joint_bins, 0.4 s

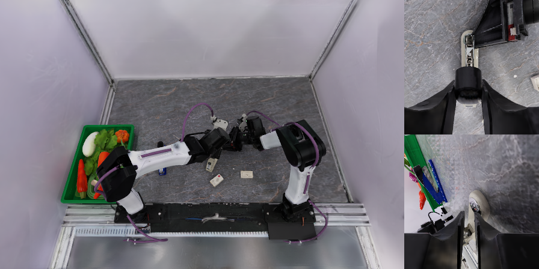R joints 20 112 44 22 -42 55, 307 -43 23, 25 82 -52, -15 -50 -85, 12. L joints -58 94 64 -24 -23 -27, 251 -9 114, 63 -27 -73, -40 -92 0, 28. Camera -162 16 963, 49 3 -87, 0 -100 -3

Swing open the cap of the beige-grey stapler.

128 128 128 128 128 130 54 125 124 128 120 127 125 69
